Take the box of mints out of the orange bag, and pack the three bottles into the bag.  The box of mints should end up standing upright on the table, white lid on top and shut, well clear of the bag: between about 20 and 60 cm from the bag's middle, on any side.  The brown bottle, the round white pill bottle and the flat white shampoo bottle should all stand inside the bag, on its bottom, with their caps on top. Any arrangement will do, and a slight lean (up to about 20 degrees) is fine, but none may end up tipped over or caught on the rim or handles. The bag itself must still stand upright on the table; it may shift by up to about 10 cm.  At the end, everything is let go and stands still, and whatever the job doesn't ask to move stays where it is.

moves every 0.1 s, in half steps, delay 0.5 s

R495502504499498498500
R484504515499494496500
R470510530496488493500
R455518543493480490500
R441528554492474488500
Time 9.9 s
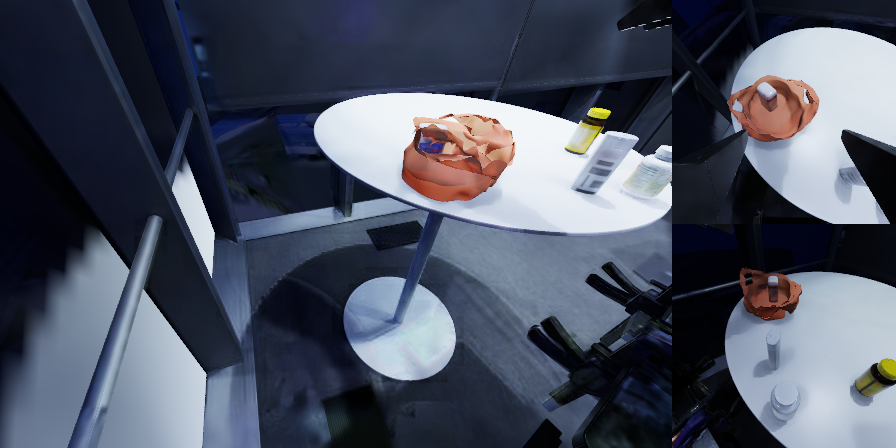C539 R594504356460567563584499554087

R433540562491472486500
R427554568490470486500
R425566569488468489500
R426576566488466489500
R431584563491468490500
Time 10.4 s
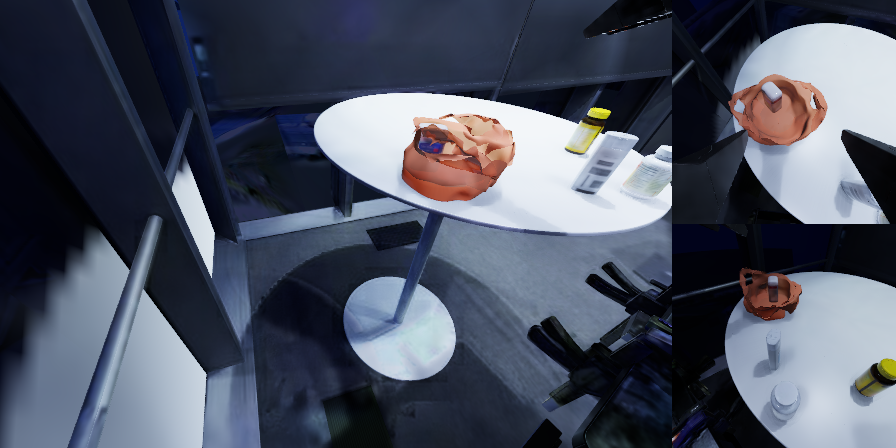C539 R587507363458571556578496563086

R439586554491470492500
R447584545492472494500
R458572534493476496500
R470556524495482497500
R483532514498490501500
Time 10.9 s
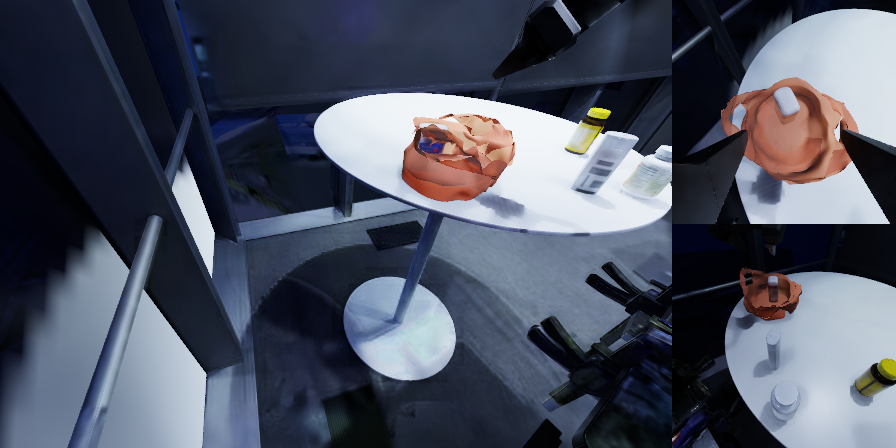C539 R569523379453580537558496582086

R494512506
hold
hold
hold
hold
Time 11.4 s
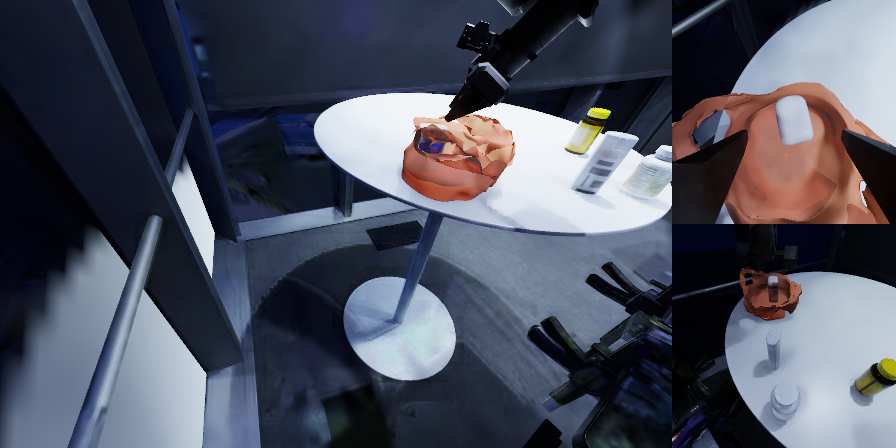C539 R558542388451584522540500592086

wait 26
R494524506
R477568513
R473578515500502500500
R485548505
R496510501
hold
hold
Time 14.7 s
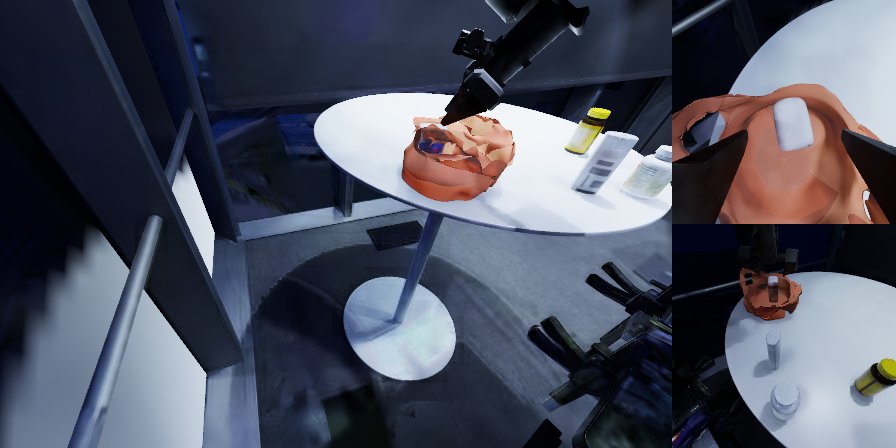C539 R557545389450584522539500592086

hold
hold
R500500500502500499460
R500500500500500500460
R500500500500500500462
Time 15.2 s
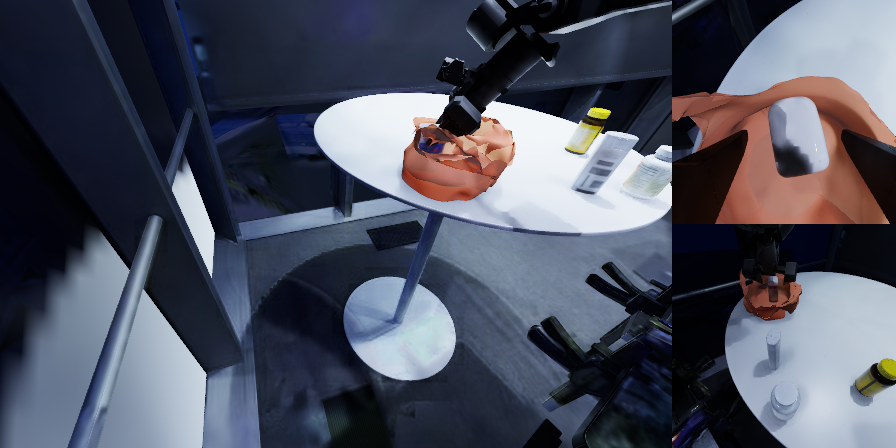C539 R554554390450584522540500592086

R500500500500500500484
hold
hold
hold
R500500500500500500506
hold
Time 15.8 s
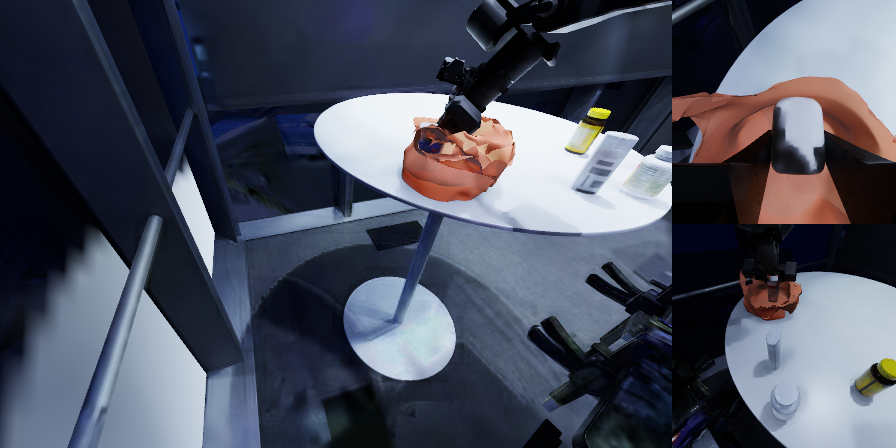C539 R554554390450584522540500592039

hold
R518470505500510500500
R561394515502532501500
R617312514506558506500
R654268497509572510500
R652290470508568512500
R608364465505546509500
R547444482501520504500
R509490495
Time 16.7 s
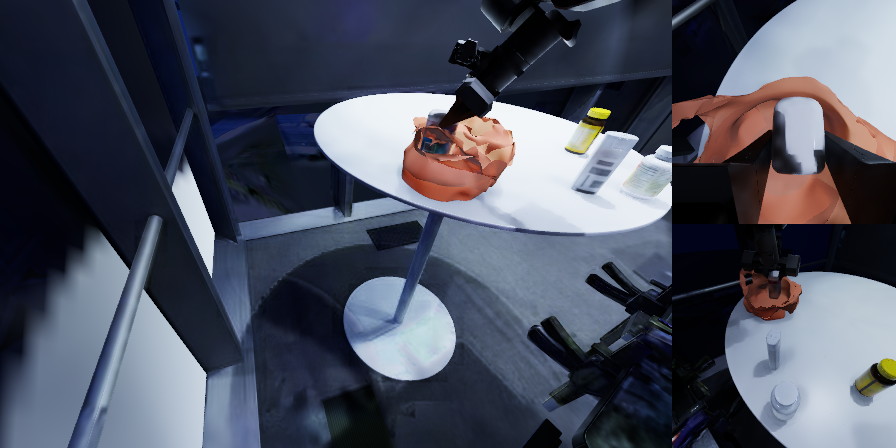C539 R562541392454584529552499585039

hold
hold
R500496500
R500496500
hold
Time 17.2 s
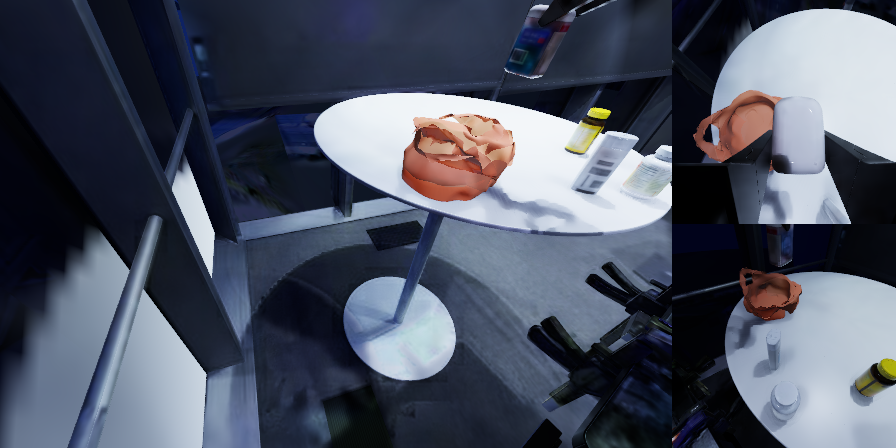C539 R587505388465579550581500558039

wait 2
R508518520
R530564572499508498500
R566628628494516495500
R601680653492520494500
R626696639490520495500
R620674604493518496500
R585616560495512497500
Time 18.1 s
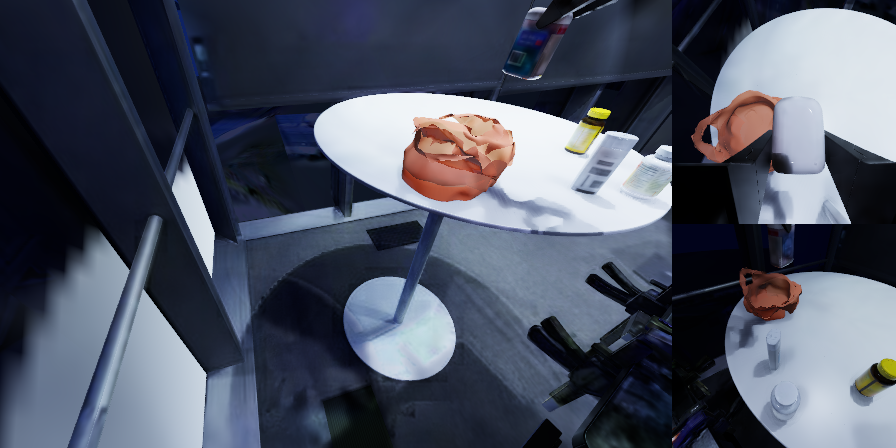C539 R588507391465579550582500557039

R534550523
R503508503
hold
hold
hold
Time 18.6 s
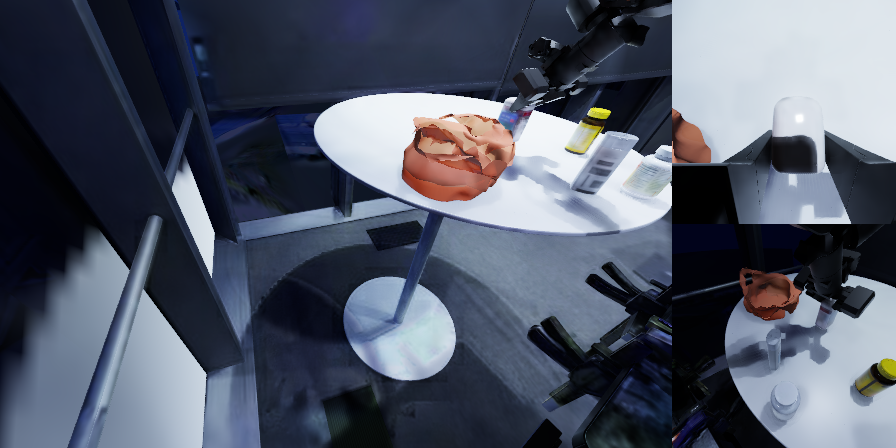C539 R615549421477584549590499543039

hold
R500506500
R500512500
R501510502
R501508502
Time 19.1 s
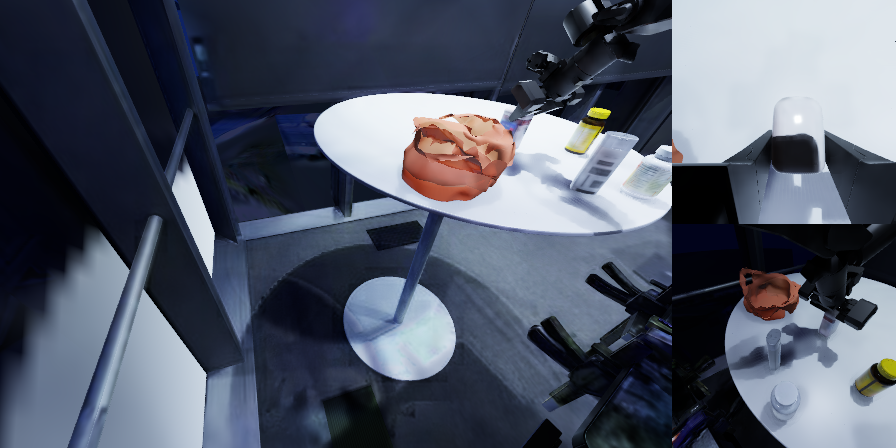C539 R617553423477584549590499543039

R502506499500500500518
R502504499498500501518
R499492498498500501515
R500476500
R500470500
R500468500
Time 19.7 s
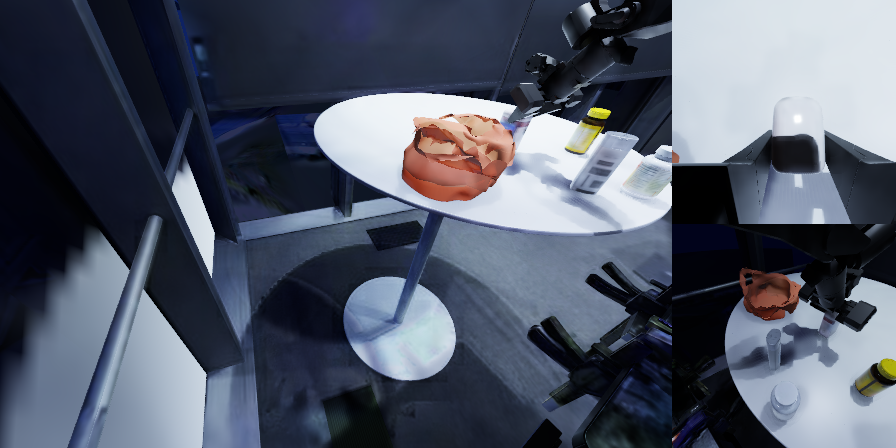C539 R617554423477584550590499543042

R501476498502500499500
R500478500502500501505
R500474500502500501505
R502470499
R499472498
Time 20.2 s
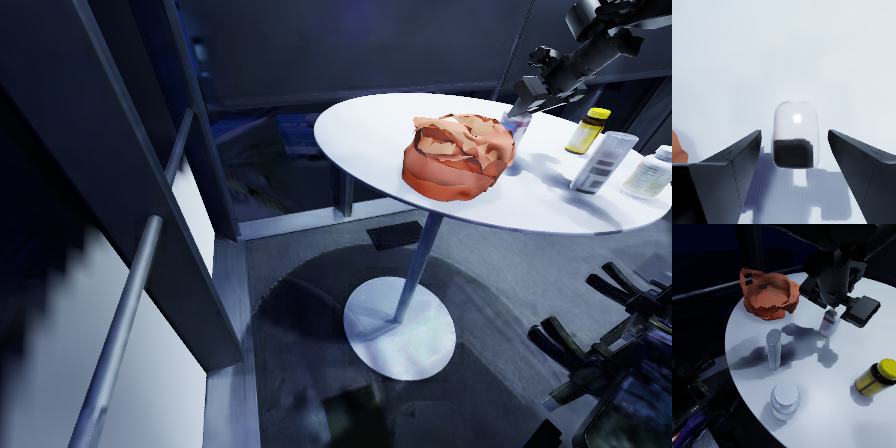C539 R617550423477584549590500543061

R500486500
hold
hold
hold
hold
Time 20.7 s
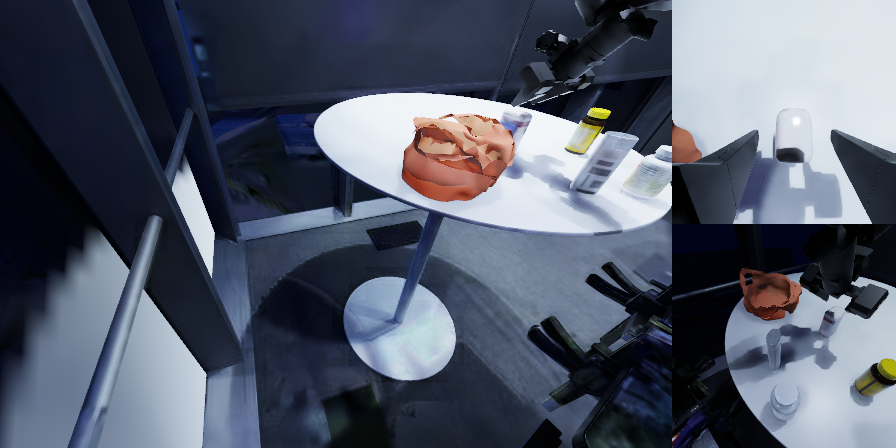C539 R617543423476583551590499543066

hold
R521496502502508499500
R578494510506528500500
R646490512511550503500
R691488502514566504500
R696488484516570504500
R670490473516560504500
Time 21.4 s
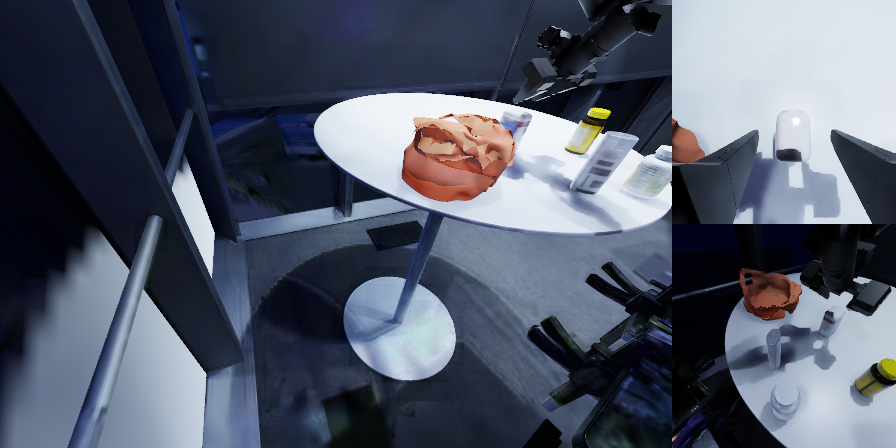C539 R617542423477583551591500542066

R612494476511540501500
R546496488504516501500
R505500496
hold
hold
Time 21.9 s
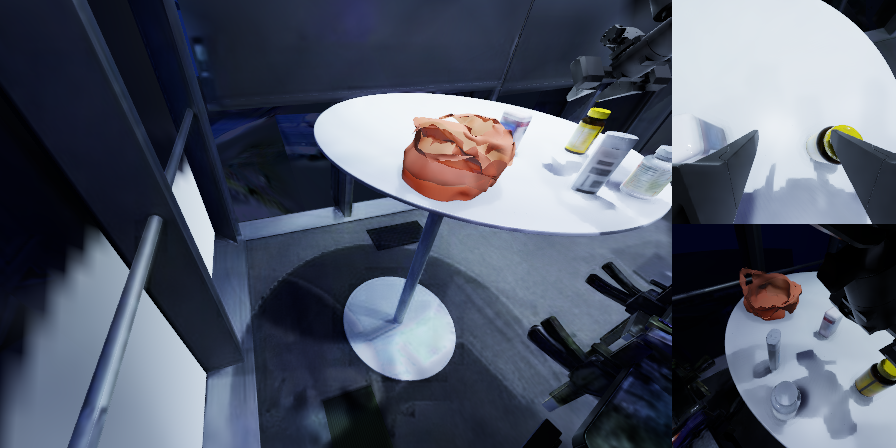C539 R655539423503577564600499496066

hold
hold
R502520508
R505558522
R506570525
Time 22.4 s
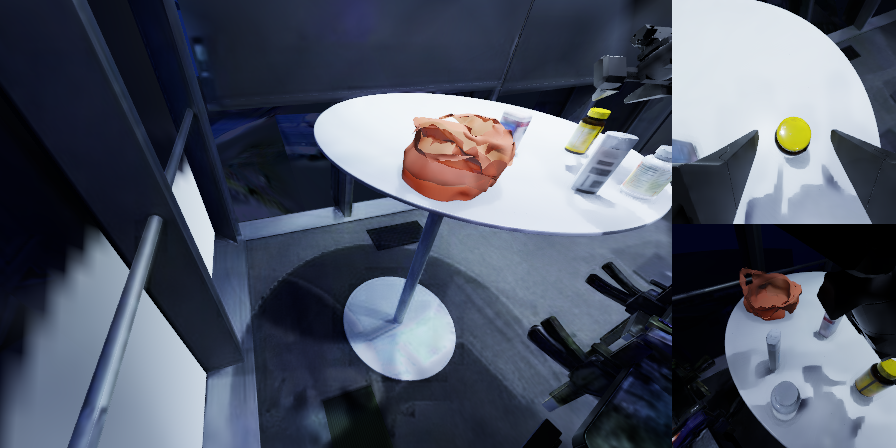C539 R665539420511574566599500484066

R502542514
R501508504
hold
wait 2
R498500501500500500465
R502500499500502500465
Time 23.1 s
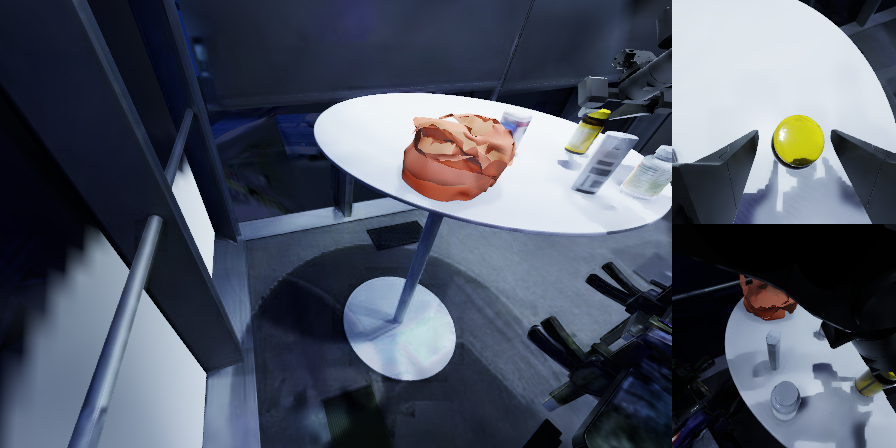C539 R666549424511575566599500484066

R500500500500500500481
R500500500500500500495
R500500500500500500495
R500500500500500500495
R500500500500500500505
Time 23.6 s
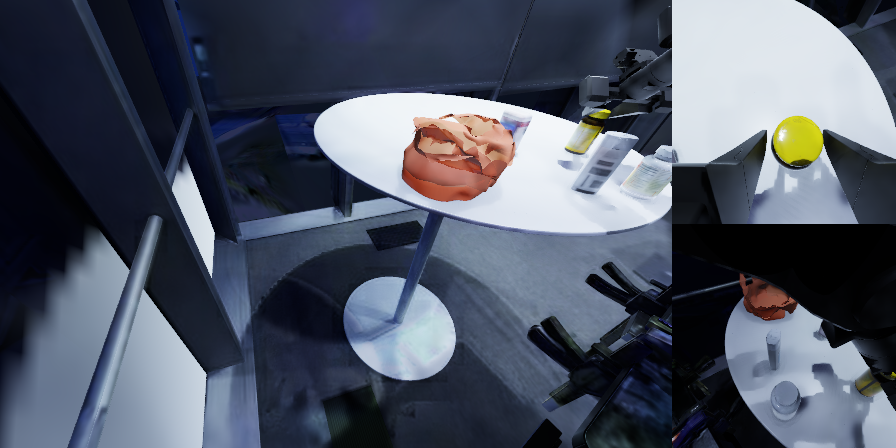C539 R666549424511575566599500484044

hold
R463476495502490499500
R367416476504464499500
R257346432506430500500
R322386444506448500500
R315376400507442502500
R292360340506428500500
R337388372507442502500
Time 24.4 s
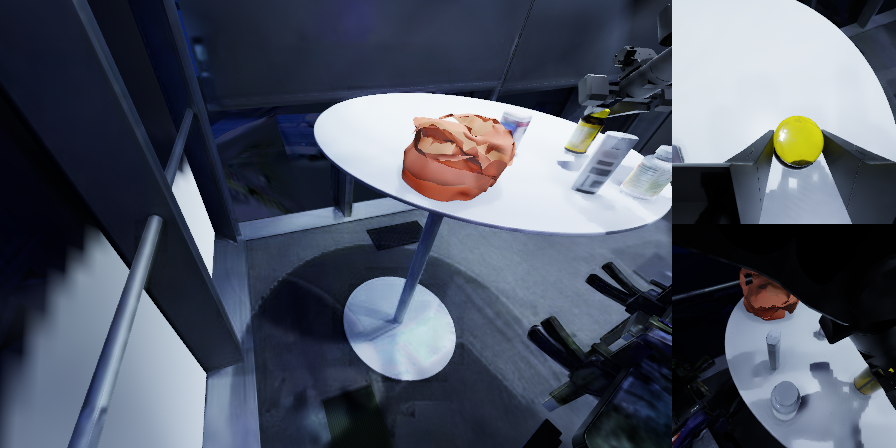C539 R661546423508575566599499489037

R388412381509452503500
R430446402502466501500
R447462428502476499500
R491486484
R503504503
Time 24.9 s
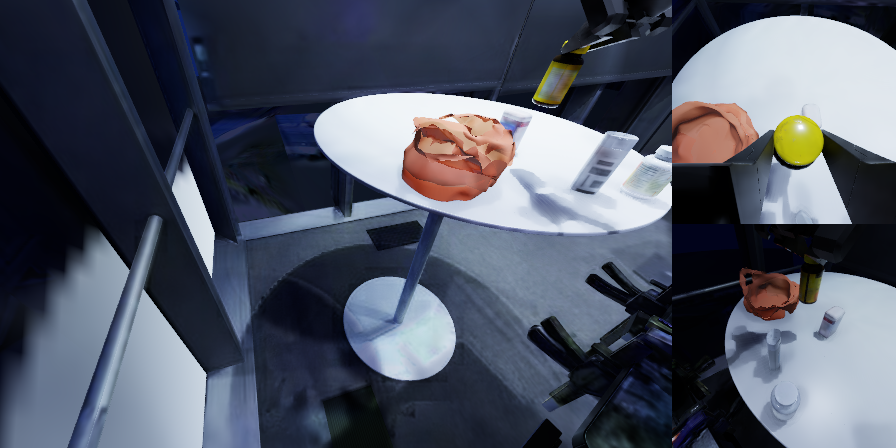C539 R608511397468570564589500545038

hold
hold
hold
R482514510500496500500
R431560534498486499500
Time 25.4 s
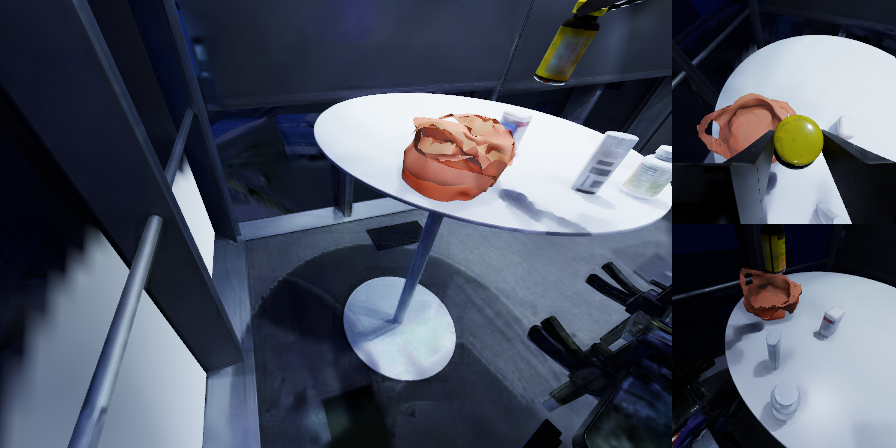C539 R596501382456569558579499561038

R368618549494476495500
R325666543492468494500
R318686520493466492500
R344670495494470494500
R400614487496480495500
R460546493499492498500
R494506500
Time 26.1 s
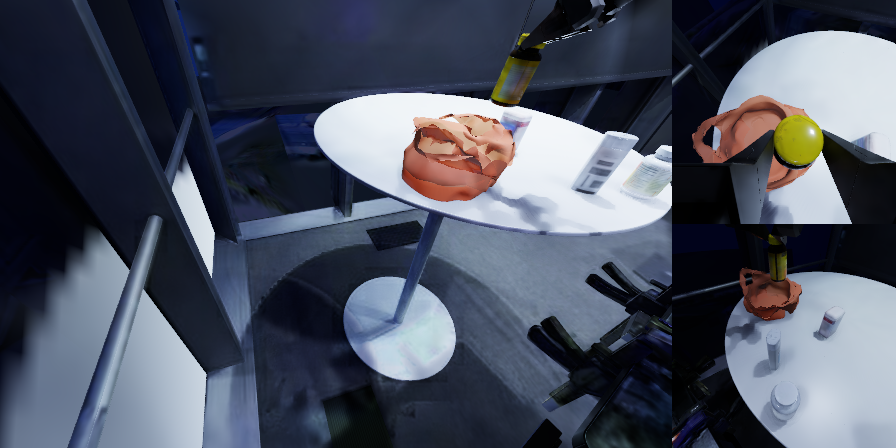C539 R578517389451571551572499570038

hold
hold
hold
hold
R500506500
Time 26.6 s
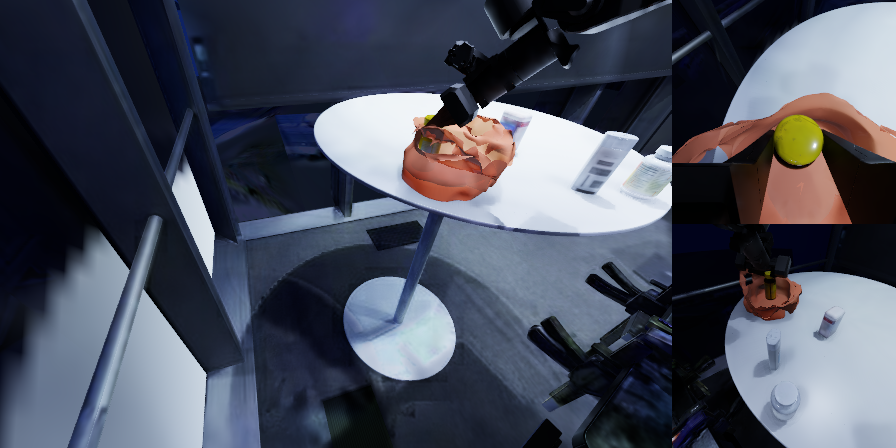C539 R551547388446575539558499582038

R500510500
R500510500
R500508500
R500504500500500500518
R500500500500500500518
R500488500500500500510
R500476500
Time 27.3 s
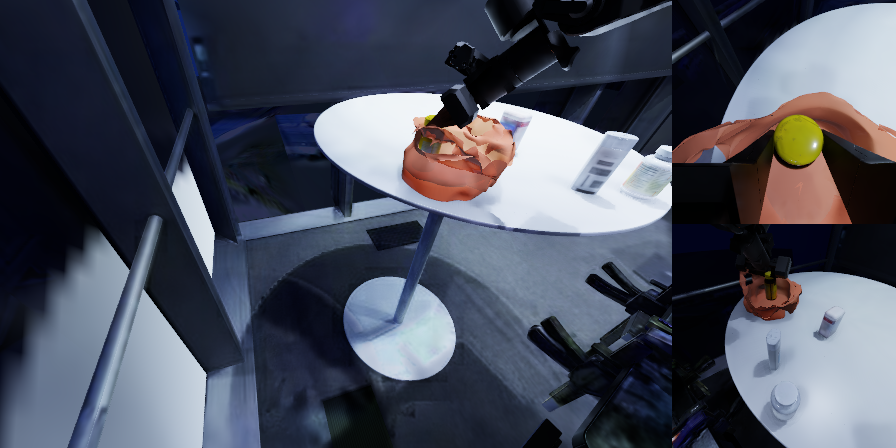C539 R552547388446574539558499581038

R500470500
R500472500
R500474500500500500511
R500472500500500500511
R500470500500500500505
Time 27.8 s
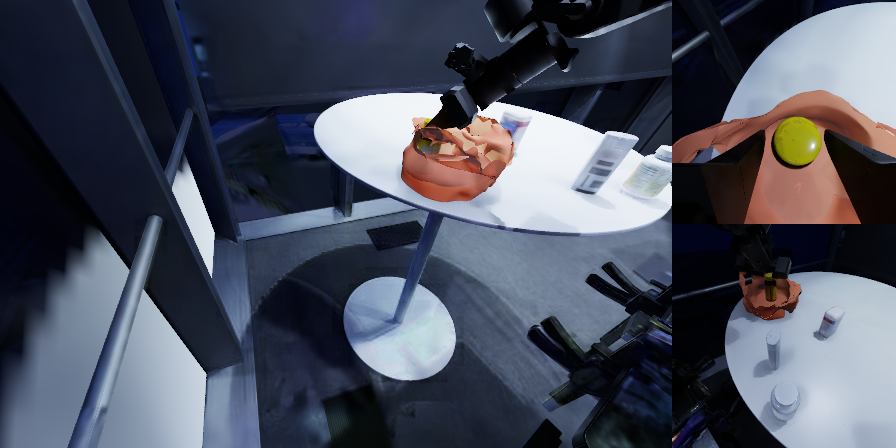C539 R552547388446575539558499581054

R500482500
R500494500
hold
hold
hold
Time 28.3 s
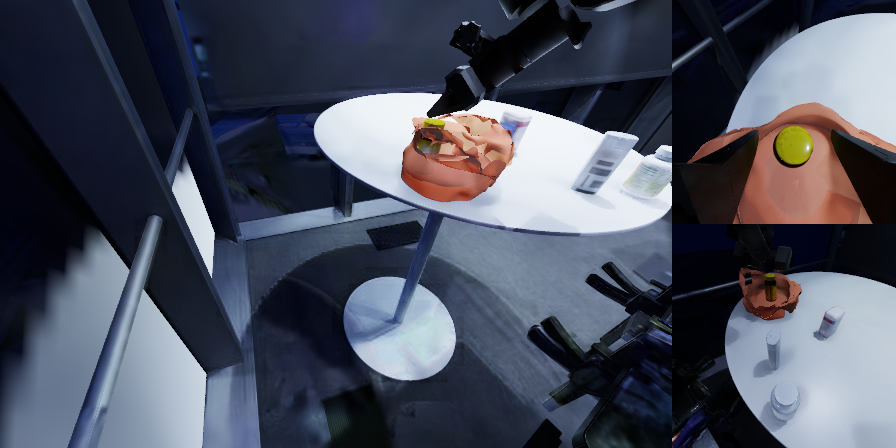C539 R552540388446574539558499581066

R516498505500506500500
R565496520498518499500
R630494536495534497500
R690492540493550496500
R730496526493560496500
R755500499491568497500
R765508469491574497500
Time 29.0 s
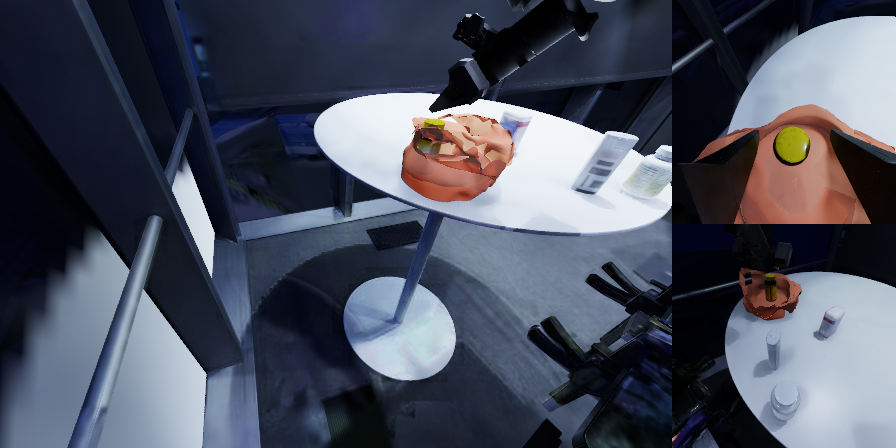C539 R554538389447575540560499580065

R755514439491576497500
R729520413491572497500
R694526401491566499500
R650526404492556500500
R605524420494542500500
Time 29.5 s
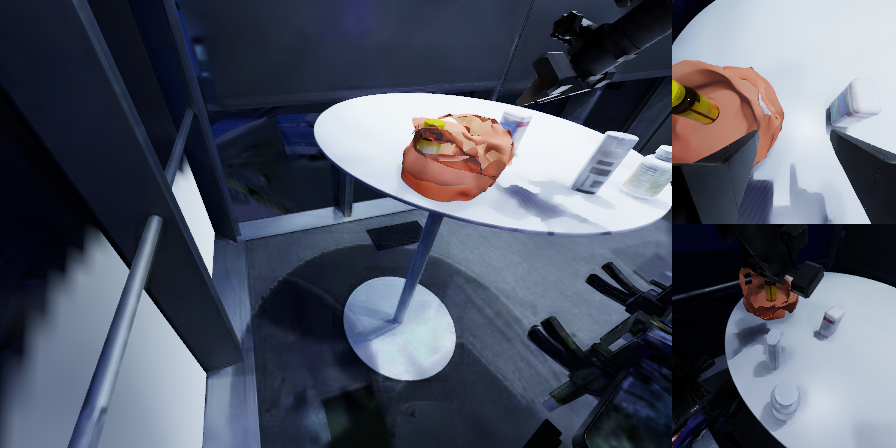C539 R607536394473579555590500543065

R559514448496524499500
R521506479498510501500
R503500495
hold
hold
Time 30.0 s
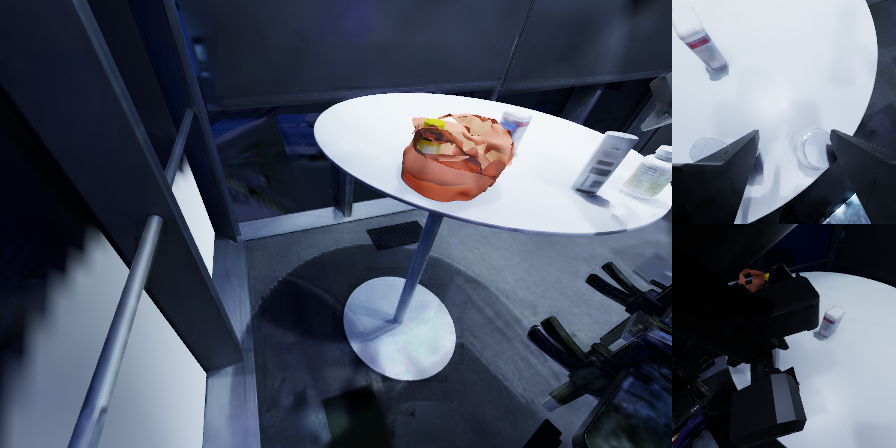C539 R656541373507583555599499488065

hold
R502520508
R505556524
R506566525
R504538513
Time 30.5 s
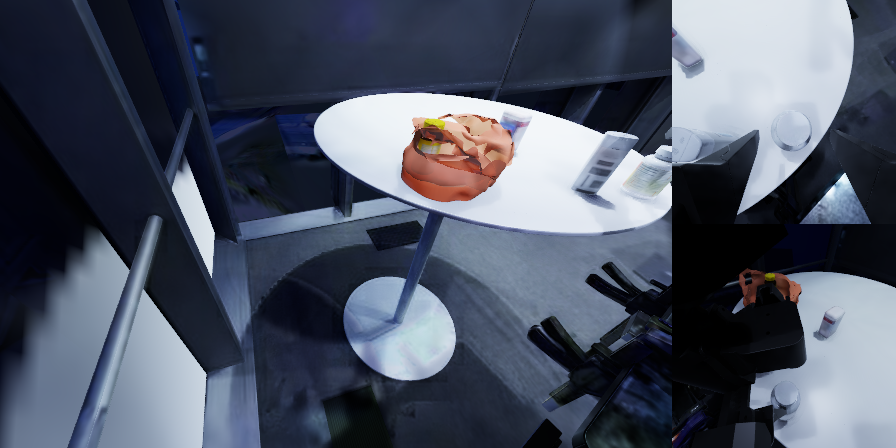C539 R661542368512584553598499480065

R501508504
hold
hold
hold
R500500500502500499466
R500500500502500499466
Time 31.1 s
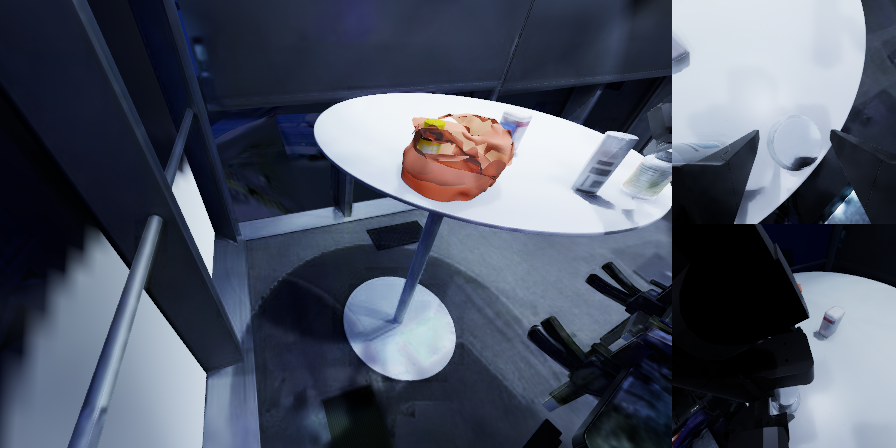C539 R662551372511584553598499480065

R498498501500500500480
hold
hold
hold
R500500500500500500506
hold
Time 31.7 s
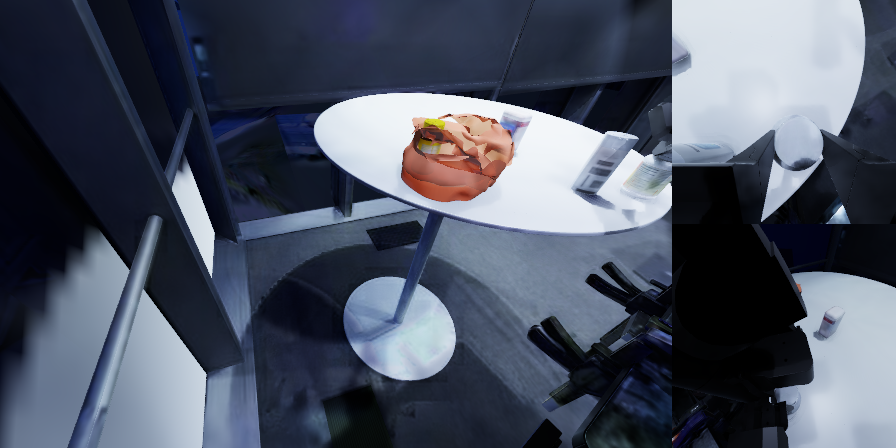C539 R662551372511583554598500480036

R494494506502498499500
R475482520502490499500
R450468541504480499500
R422450559506472498500
R393438568506466500500
R368428568509460501500
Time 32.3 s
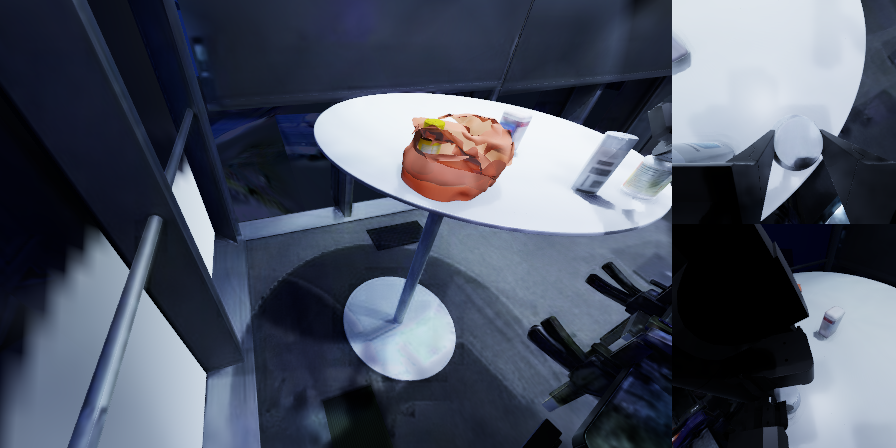C539 R661551372511584554598499480036

R349424561509456501500
R332422547509452501500
R323424531509452501500
R324428512509454501500
R334432496509458501500
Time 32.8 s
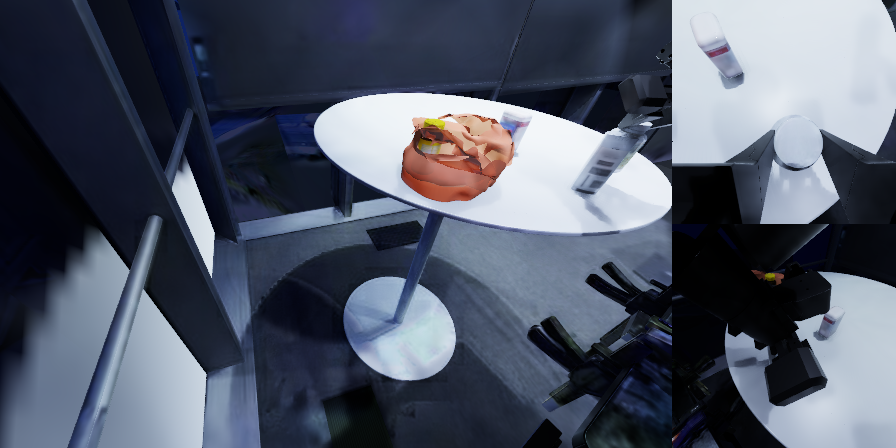C539 R643541384500581558600500501036

R353442484509462501500
R376454477507468502500
R408466478505476503500
R445478485502486501500
R480490496
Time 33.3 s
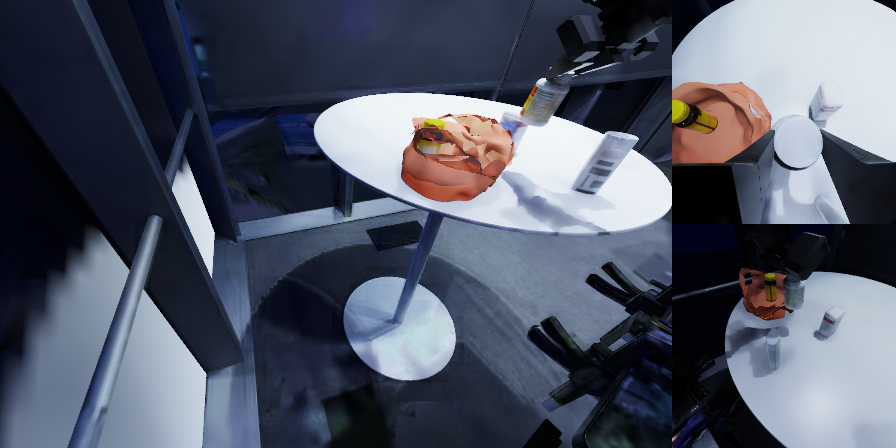C539 R597521393472577558590500543036

R496498499
hold
hold
hold
R476570510494486494500
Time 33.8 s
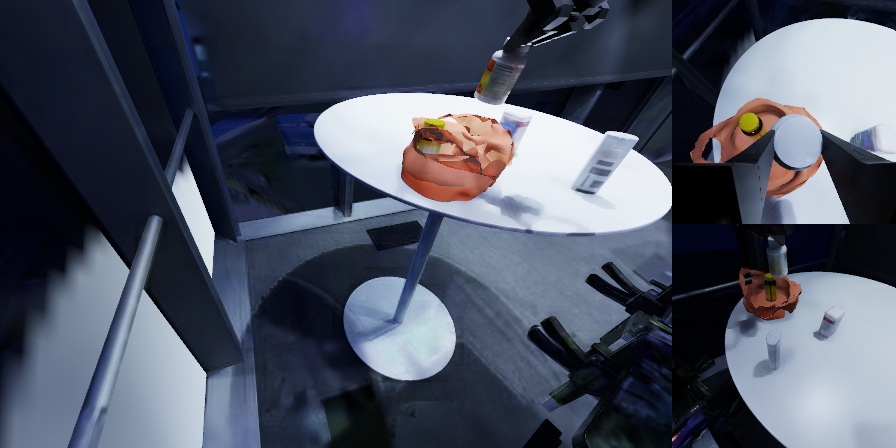C539 R577514389461574555581499558036

R435704514480460481500
R430748503476454476500
R462648493485474486500
R491528499498494499500
R501486504
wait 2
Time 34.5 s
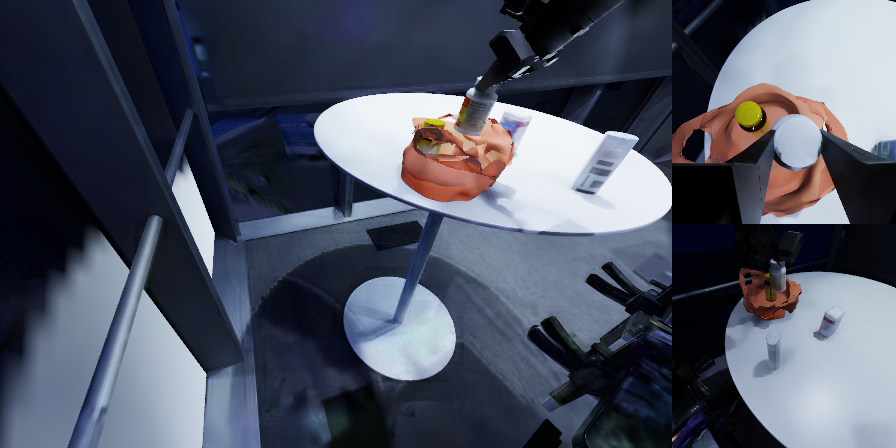C539 R570538390459581542571499571036

hold
hold
R500506500
R498514501
R498512501
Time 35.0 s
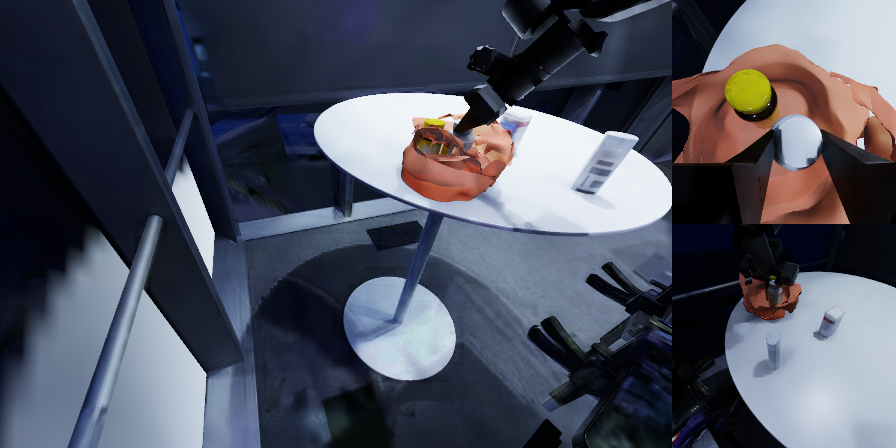C539 R567549389459584536565499576036

R498508501
R500504500500500500519
R500502500500500500519
R503488497500500500519
R506478494500500500505
R506470494
R503482497
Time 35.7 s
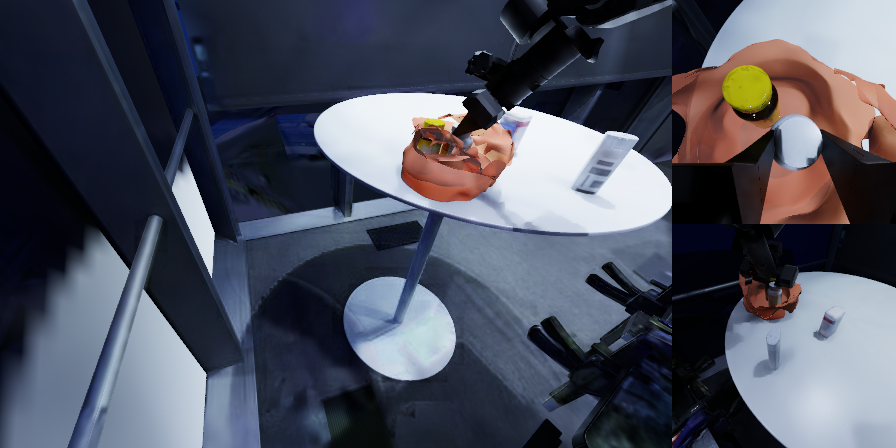C539 R567551389459584536565499576040

R503484497500500500510
R506478494500500500509
R505478494
R503490497
hold
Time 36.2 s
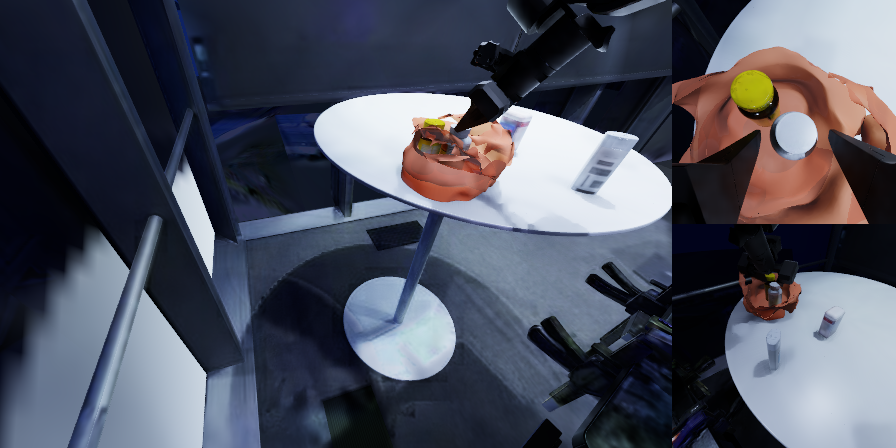C539 R568547388459584536565499576063

hold
hold
R515498502498506499500
R559492501495524497500
R614484497491548497500
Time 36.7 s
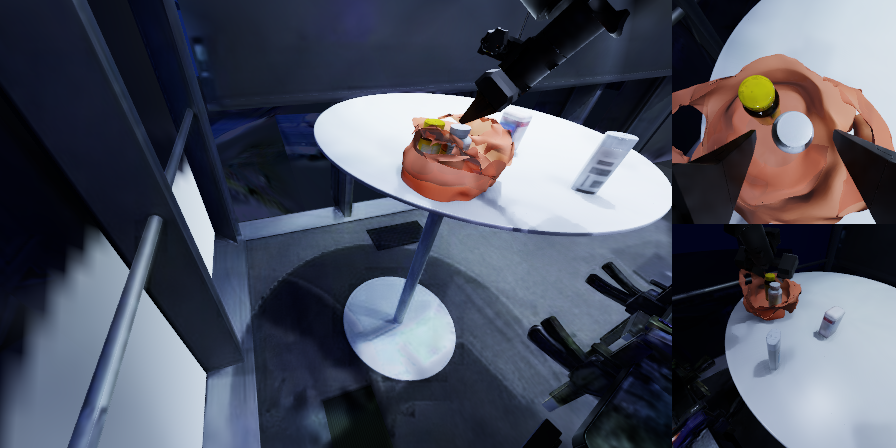C539 R569543387459583537565499576071

R660480484489570497500
R685482469489582497500
R692486450491588499500
R683490434493586498500
R656496429495576497500
R617500437498560499500
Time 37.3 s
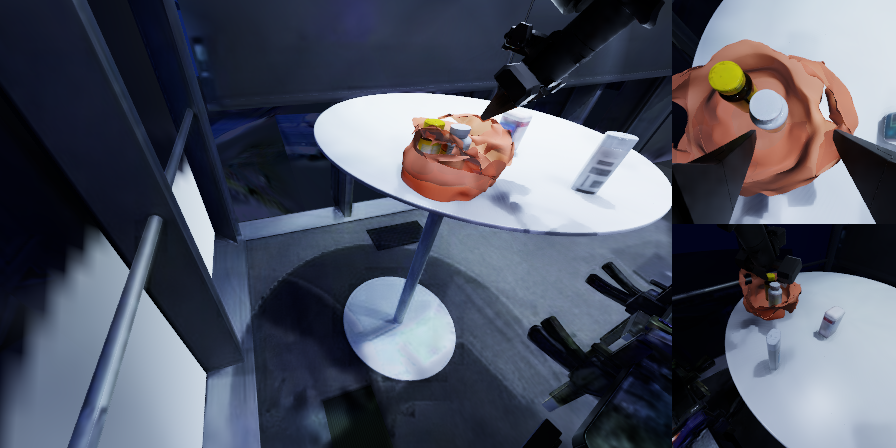C539 R584540387469586541580501560071

R571502457498538501500
R530502480500516500500
R507500496
R498500501
hold
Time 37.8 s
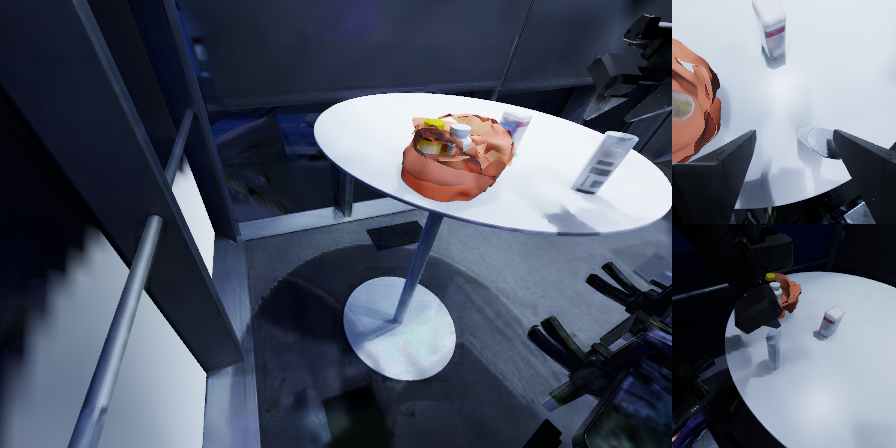C539 R627536373503589546600500493071

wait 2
R500524508
R503566524
R504578526
R502546514
R501510504
hold
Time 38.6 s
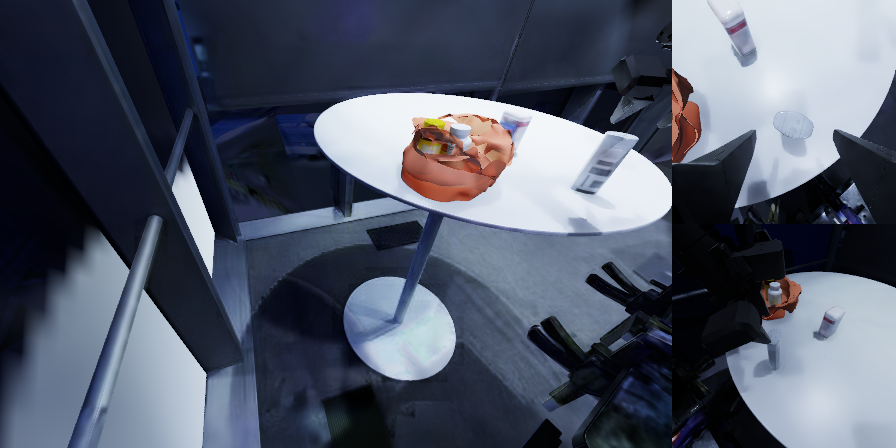C539 R633538370508589546598500482071

hold
hold
R499500498500500500467
R500500500500502500467
R500500500500502500481
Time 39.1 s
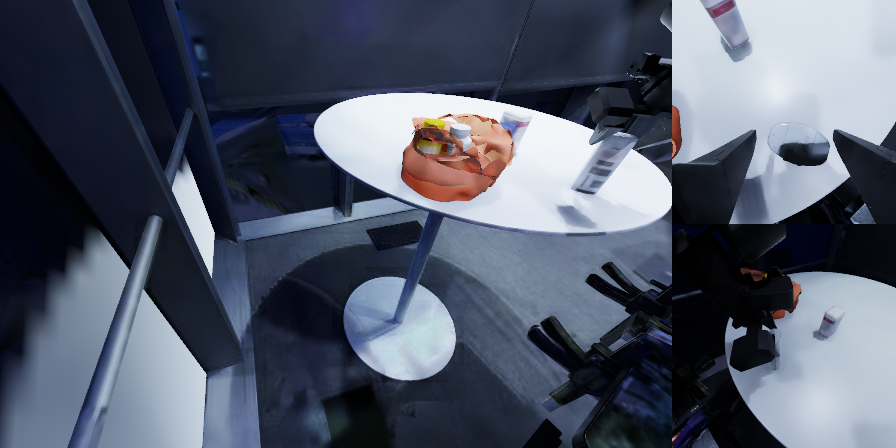C539 R634548373509589545598500482071

hold
hold
hold
R500500500500500500506
hold
R489492504500496500500
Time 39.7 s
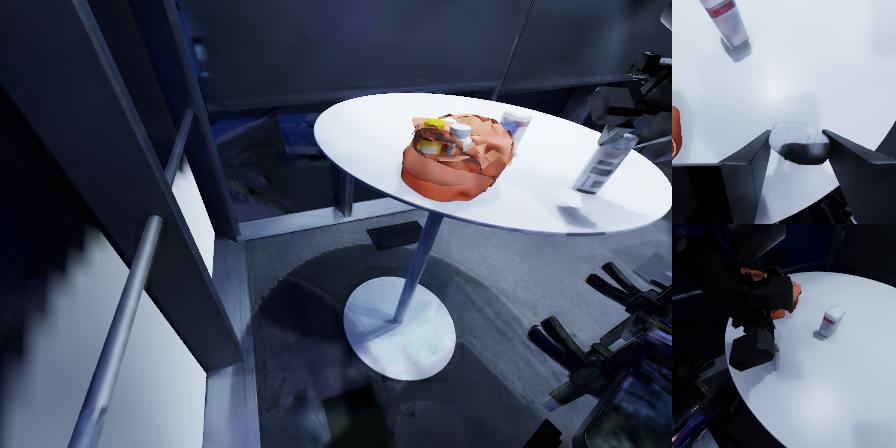C539 R634548373509589545598500481043

R457470509502482499500
R412442514504466501500
R376418511506452500500
R353402497509444501500
R345394480511440501500
R352398462509442501500
R370410452509448501500
R402430453507458502500
